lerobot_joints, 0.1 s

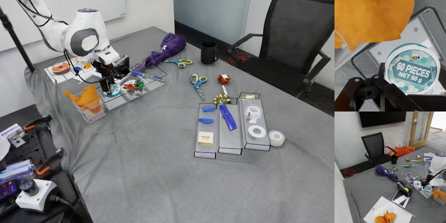R joints -8 25 15 -137 -20 161 59, 486 84 58, 0 0 -100, 58 81 0, 76. Camera 265 -723 632, 39 62 -68, 81 -58 -6
{"j1.pos": -7.9, "j2.pos": 25.3, "j3.pos": 14.5, "j4.pos": -136.6, "j5.pos": -20.3, "j6.pos": 160.6, "j7.pos": 58.5, "grip.pos": 86}

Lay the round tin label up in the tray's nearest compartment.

{"j1.pos": -6.4, "j2.pos": 28.7, "j3.pos": 12.7, "j4.pos": -135.1, "j5.pos": -21.9, "j6.pos": 162.5, "j7.pos": 59.7, "grip.pos": 41}
